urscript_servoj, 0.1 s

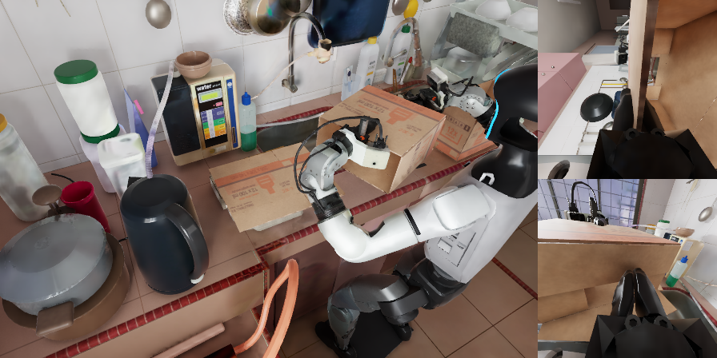R joints -30 -61 2 -17 65 25 49, 280 -66 285, 30 95 -2, 95 -29 14, 0. L joints -35 54 5 1 -29 -55 -69, 241 92 318, 15 -99 1, 0 -2 -100, 2. Camera -125 648 747, 58 -43 -69, -59 -81 0
servoj([-0.5277, -1.0606, 0.0352, -0.2985, 1.1322, 0.4335, 0.8472]) # right
rq_move(255) # right
servoj([-0.6125, 0.9435, 0.0817, 0.0174, -0.5005, -0.9586, -1.1990]) # left
rq_move(248) # left

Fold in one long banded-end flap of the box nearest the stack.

servoj([-0.5171, -1.0405, 0.0546, -0.3175, 1.1173, 0.4234, 0.8191]) # right
servoj([-0.6152, 0.9417, 0.0828, 0.0192, -0.4987, -0.9565, -1.2003]) # left
rq_move(255) # left
